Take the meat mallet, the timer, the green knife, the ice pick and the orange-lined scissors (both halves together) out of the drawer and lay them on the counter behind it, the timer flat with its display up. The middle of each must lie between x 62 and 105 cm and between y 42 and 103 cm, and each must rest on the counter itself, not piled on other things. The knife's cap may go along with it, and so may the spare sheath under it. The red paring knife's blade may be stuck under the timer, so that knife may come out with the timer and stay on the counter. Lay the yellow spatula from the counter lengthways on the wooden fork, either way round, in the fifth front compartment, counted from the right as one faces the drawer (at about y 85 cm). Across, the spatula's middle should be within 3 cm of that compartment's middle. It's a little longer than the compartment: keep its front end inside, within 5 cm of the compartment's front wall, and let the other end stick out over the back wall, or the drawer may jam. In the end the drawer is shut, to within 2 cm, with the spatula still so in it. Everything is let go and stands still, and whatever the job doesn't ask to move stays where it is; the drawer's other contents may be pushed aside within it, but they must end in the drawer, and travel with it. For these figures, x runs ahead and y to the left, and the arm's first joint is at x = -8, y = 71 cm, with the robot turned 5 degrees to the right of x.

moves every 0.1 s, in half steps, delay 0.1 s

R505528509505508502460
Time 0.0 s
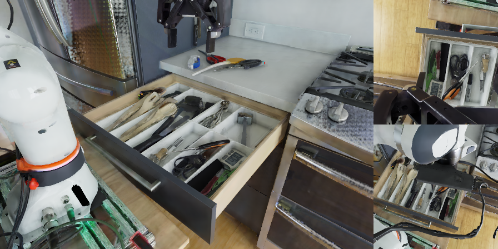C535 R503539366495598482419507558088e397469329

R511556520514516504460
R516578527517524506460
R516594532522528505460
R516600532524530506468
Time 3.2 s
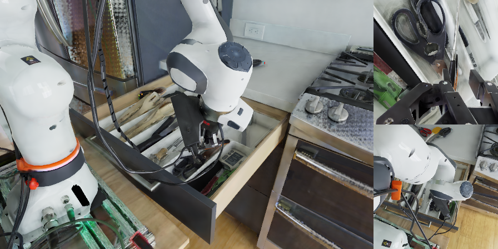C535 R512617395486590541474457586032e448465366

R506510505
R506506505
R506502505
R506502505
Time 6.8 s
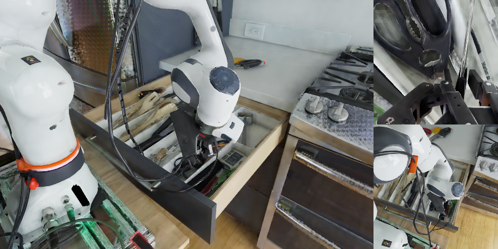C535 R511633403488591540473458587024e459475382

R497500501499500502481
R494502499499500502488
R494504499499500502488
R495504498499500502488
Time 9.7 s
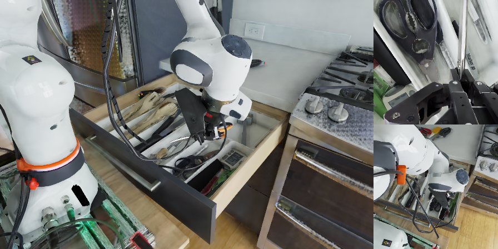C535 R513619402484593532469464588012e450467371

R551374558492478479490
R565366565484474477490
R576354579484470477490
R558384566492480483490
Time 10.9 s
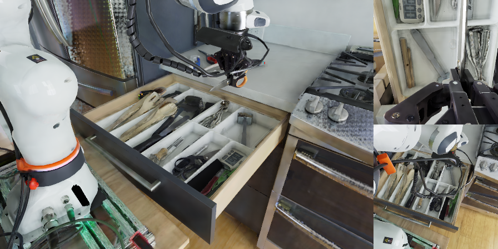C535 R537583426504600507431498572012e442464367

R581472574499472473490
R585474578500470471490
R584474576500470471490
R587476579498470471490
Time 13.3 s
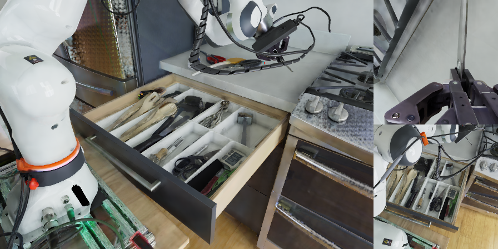C535 R595584479562575521422563503012e470497402

R588460586498468466490
R589460589498468466490
R584458586500468467490
R583474584498470466490
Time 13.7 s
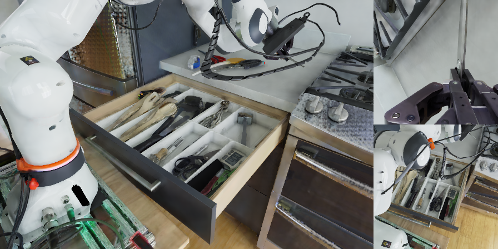C535 R605585488567569528431572491012e476508405

R581490583498470466490
R565490574500474471490
R548502559502480477490
R532506545504486482490
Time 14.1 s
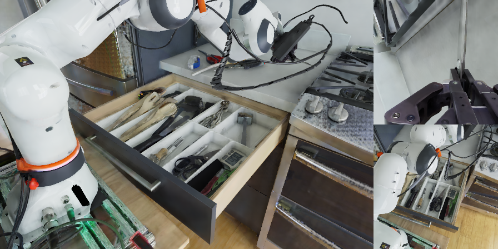C535 R614589495570563534439577482012e483523405

R521502536504490486490
R513496534504490486490
R510488531503492488490
R508482530503492488490
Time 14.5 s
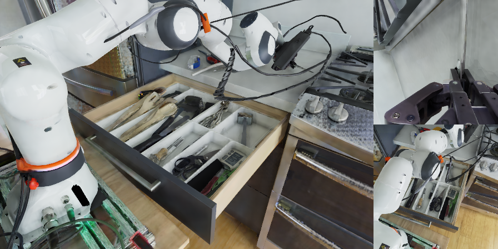C535 R616597497571561535441579481012e486534405

R506480525502494490490
R503484523501494492490
R502488521501494492490
R500494520501494494490
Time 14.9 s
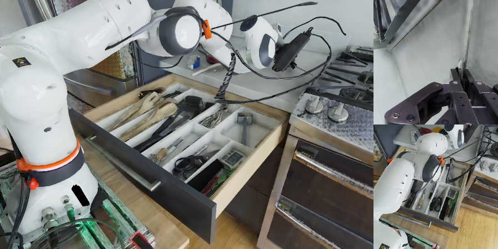C535 R617597498572559537443580482011e487538404

R500498520501496494490
R498500519498496495490
R497498516498496495490
R495498515498496495490
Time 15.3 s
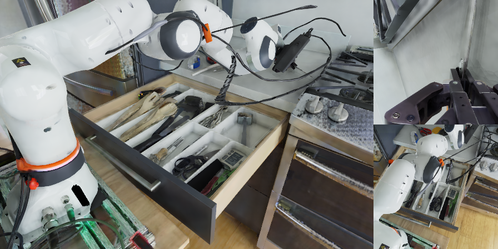C535 R618598499572558537444581482011e487540404

R495496515
R495496515
R495496515
R493496515
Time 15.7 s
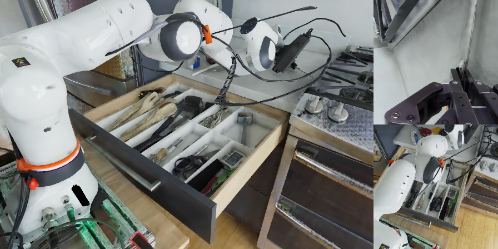C535 R618598499572558538444581482011e487541404

R494496513
R494496513
R493496510
R497496507
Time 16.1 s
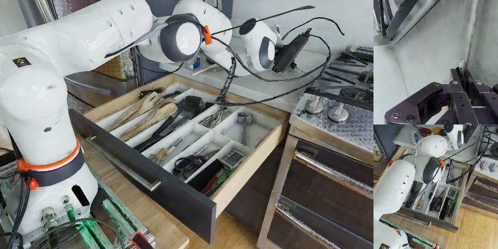C535 R617598500573557538446582481011e487542404

R499496502
R501496498
R501496498
R502496496
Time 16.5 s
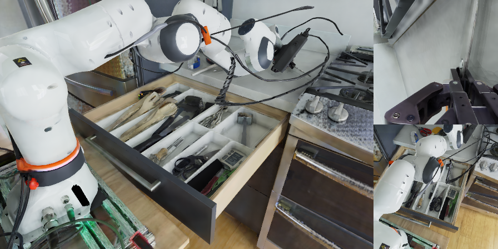C535 R617598501573557538446582481011e486542405

R501496498
R501496498
R501496498
R501496498
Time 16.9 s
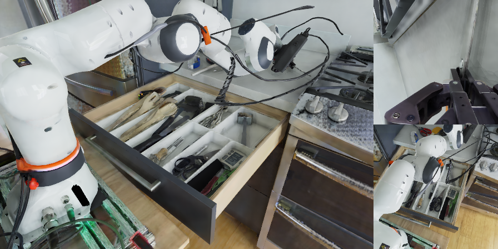C535 R617598501573557538446582481011e486542405

R501496498
R501496498
R501496498499500502523
R501496498499500502523
R501496498499500502522
R502494501502500501513
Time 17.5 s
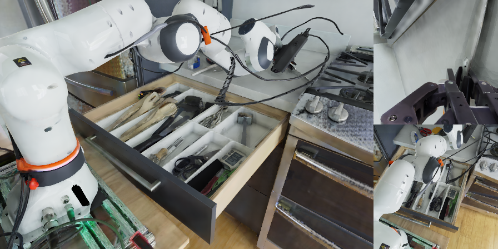C535 R617598501573557538446582480025e486542405

R500496500
hold
hold
hold
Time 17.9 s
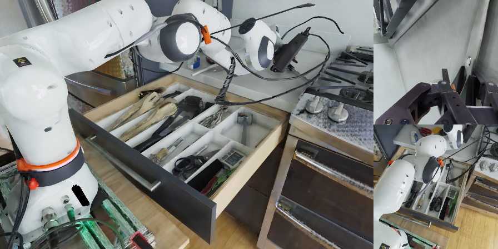C535 R617598501573557538446582480034e486542405

hold
hold
hold
hold
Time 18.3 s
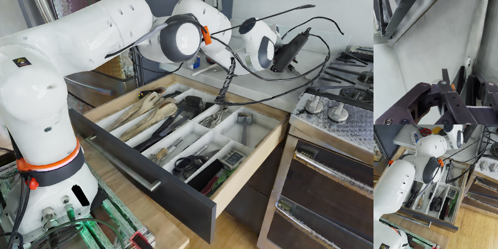C535 R617598501572557538445582481034e486542405

hold
R498498499
hold
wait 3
R480482491500500500512
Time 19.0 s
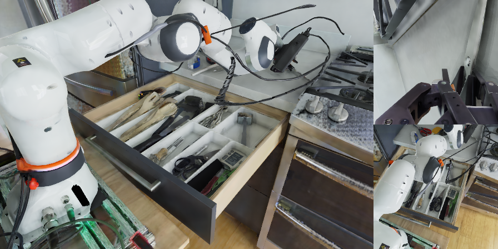C535 R617598500572558538445581481034e486540405

R462468483501500498512
R445456471498500499510
R434448461
R429428453498506504500
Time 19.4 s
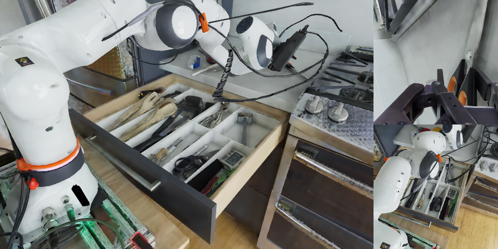C535 R613594500573556541448583480046e484532406

R427412447498506505500
R423410432499510513500
R417414421500512520500
R416446409500516529500
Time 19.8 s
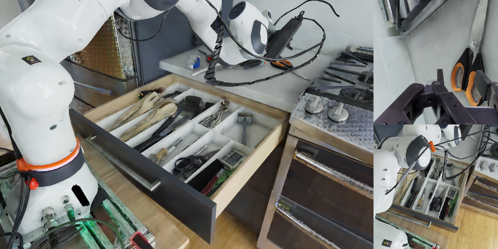C535 R605582495572557540446582480046e476512407

R417478403501518538500
R424502411501518538500
R430510411500518539500
R438510408500518539500
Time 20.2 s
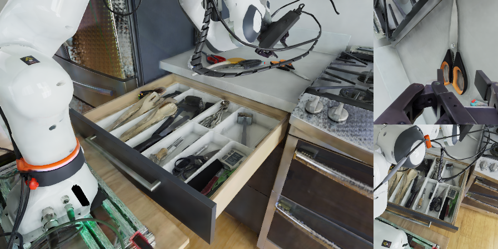C535 R593577484565567536433573486046e470494399

R449506413500518535500
R453502410500520535500
R454502409499520537500
R459502416500520535500
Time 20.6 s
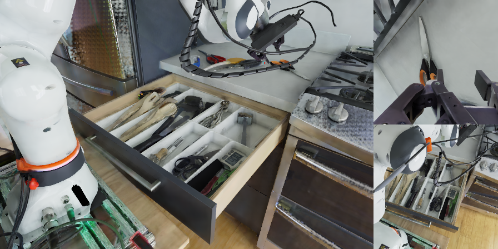C535 R583580473555578532420560491046e468484389

R461500412501520536500
R460500409501520536500
R466498414502520534500
R465498412502520534500
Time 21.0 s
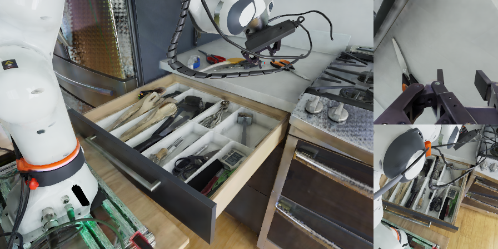C535 R575581464544585529411546496046e465479382

R465496412503522537500
R469496418502520534500
R469498418504522535500
R469500418505522537500
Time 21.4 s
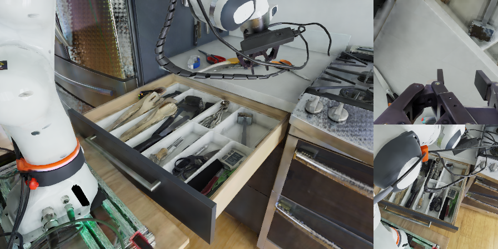C535 R565584451528593525404528504046e461473375

R479500431505520533500
R481510436504522535500
R483522442504524539500
R490546458505520528500
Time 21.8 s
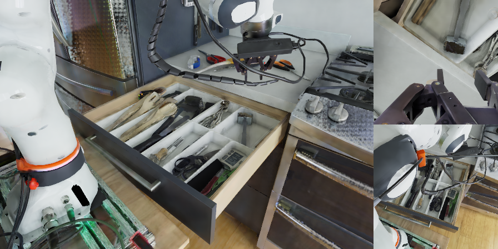C535 R557587440513596524401510512046e459471371

R502562470505514518500
R512578483505510509500
R522564495505510502500
R537568506507510499500
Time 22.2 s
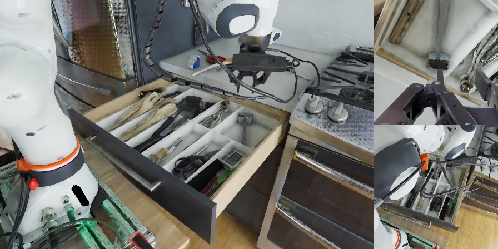C535 R550597435503597523401499516046e461472371

R546572514506508496500
R553578519506508496500
R553568518505508498500
R555562519505510498500
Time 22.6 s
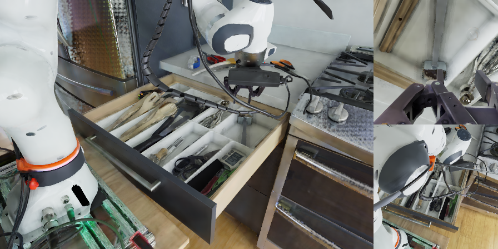C535 R549606435503597523401499516046e465475373

R559552520506510496500
R562544524506508496500
R562538524506508496500
R562534524506508496500
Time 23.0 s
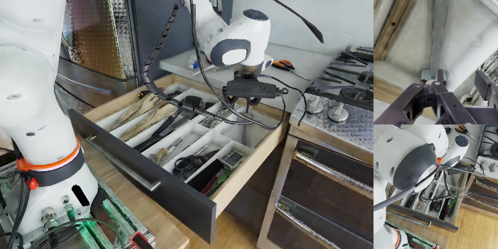C535 R549616436502597523401499516046e470479375

R561528521506508496500
R562524519506508496500
R562522519506510496500
R560520518506510496500
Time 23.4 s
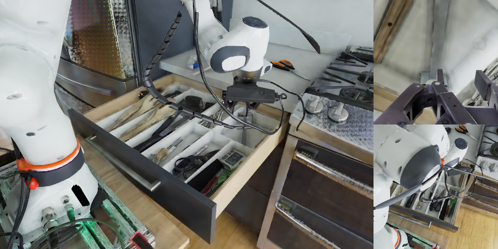C535 R549620437502597523401499516046e473481376

R560522518505510498500
R558518518503508497500
R558512518503508497500
R559508516504508495500
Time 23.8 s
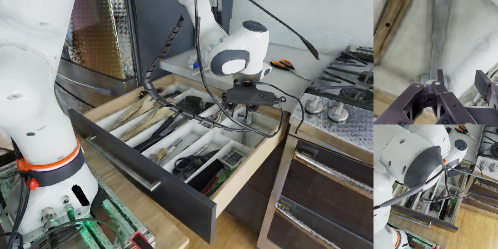C535 R549623437502597523401498516046e474483376

R560504512504510495500
R559504509504510495500
R559504509504510495500
R555502510503508497500
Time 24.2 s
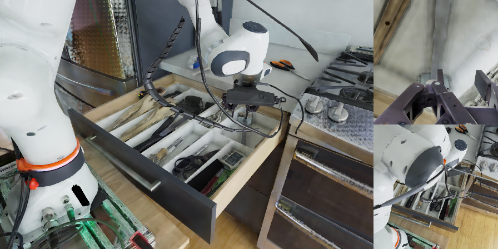C535 R550623438502597524401498516046e475484377

R548498511503508497500
R538490513503506497500
R523488513
R507488508
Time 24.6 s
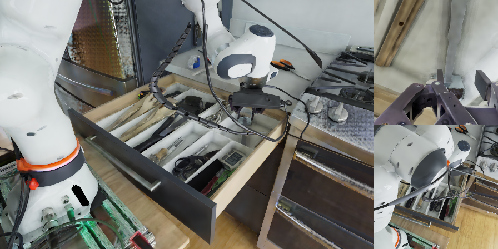C535 R556625438504597525402499519046e478486377

R498490504
R492494499
R492496494
R493496492
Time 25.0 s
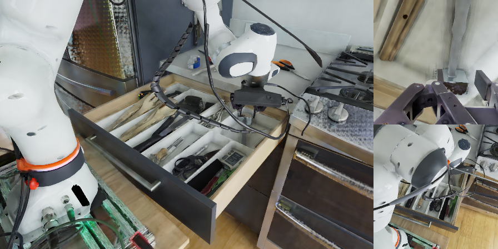C535 R557624440505596526402500520046e478487378

R493496492
R492496494
R492496494
R492496494
R492496494
R494496495
